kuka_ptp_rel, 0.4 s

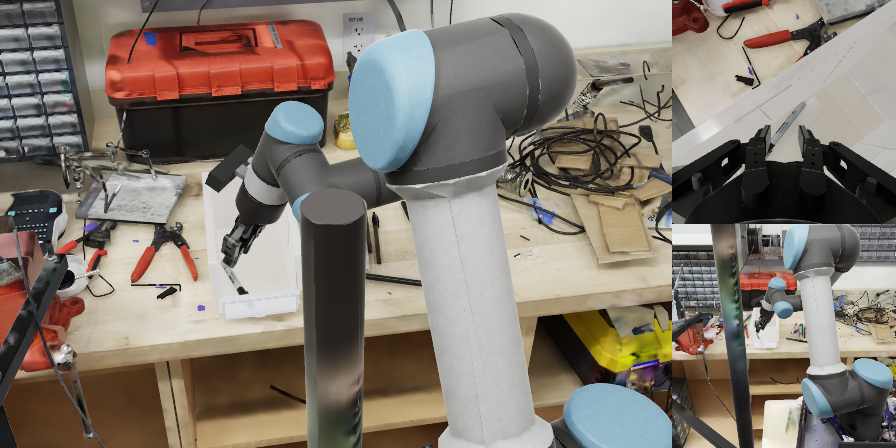R joints -164 -63 109 -155 -76 -35, 559 368 74, 24 33 -91, 81 -58 0, 34. Camera -527 391 899, 80 -14 -58, -17 -99 0

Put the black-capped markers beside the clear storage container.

PTP_REL {A1 -0.01, A2 1.14, A3 0.41, A4 -1.67, A5 -0.07, A6 0.39}
GRIP(34.2)
